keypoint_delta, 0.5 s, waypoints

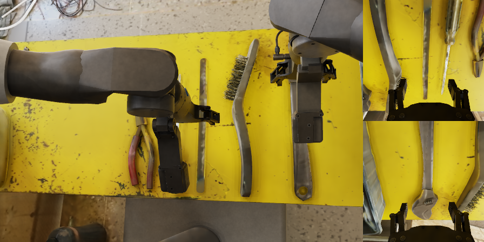R 59 725 207, 0 100 0, -100 0 0, 71. L -147 727 140, 0 100 0, -100 0 3, 71. Camera 843, -22 96 18, 97 22 0

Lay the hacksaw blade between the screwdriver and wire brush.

done
